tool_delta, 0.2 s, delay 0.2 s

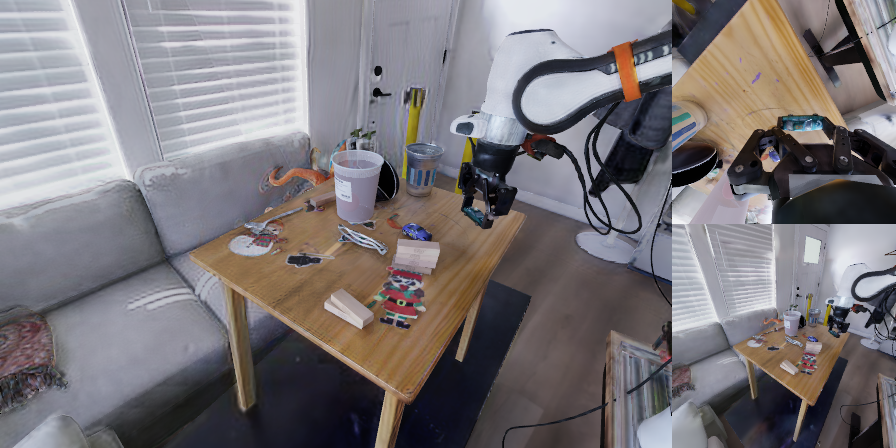R 300 379 639, -4 100 -1, 27 0 -96, 70. Camera 433, 0 53 85, 100 -1 0

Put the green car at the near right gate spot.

R544452502499503487460
